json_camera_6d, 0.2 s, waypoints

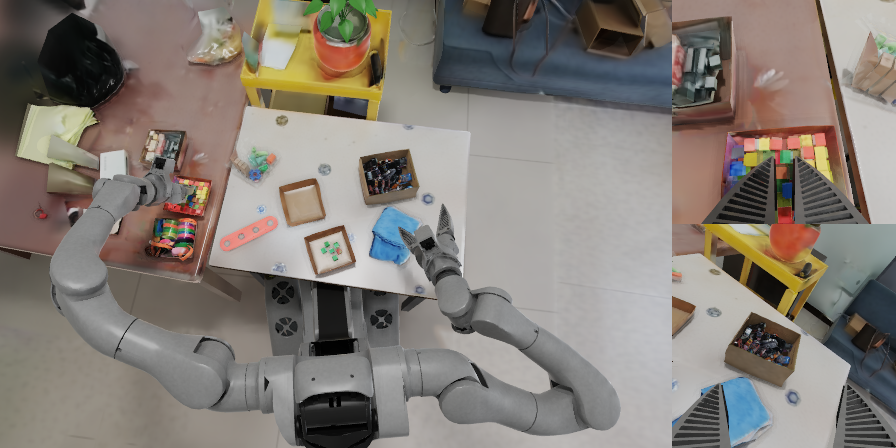R 234 -12 1140, -6 -56 83, 85 -47 -26, 119. L -485 -116 1375, 10 -11 99, 97 21 -8, 17. Camera 1329, -1 -31 -95
{"right": {"position": [0.234, -0.012, 1.140], "rotation": [-0.530, -0.683, -0.503, 0.846, -0.467, -0.256], "gripper": 0.119}, "left": {"position": [-0.485, -0.116, 1.375], "rotation": [0.197, -0.972, -0.126, 0.975, 0.208, -0.079], "gripper": 0.017}}

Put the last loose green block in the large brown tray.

{"right": {"position": [0.234, -0.012, 1.140], "rotation": [-0.530, -0.683, -0.503, 0.846, -0.467, -0.256], "gripper": 0.120}, "left": {"position": [-0.483, -0.121, 1.379], "rotation": [0.201, -0.971, -0.129, 0.974, 0.212, -0.083], "gripper": 0.019}}
